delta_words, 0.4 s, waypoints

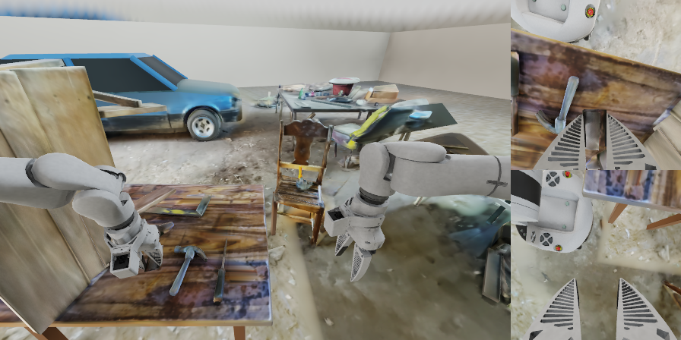R 261 521 371, 0 100 1, -18 -1 98, 71. L -312 557 399, -6 97 25, -97 0 -26, 35. Base. Camera 667, 0 50 87, 100 0 0

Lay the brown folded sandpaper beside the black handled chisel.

R tipaway 0 L right 5 up 7 cw 6 close 35 B500500500
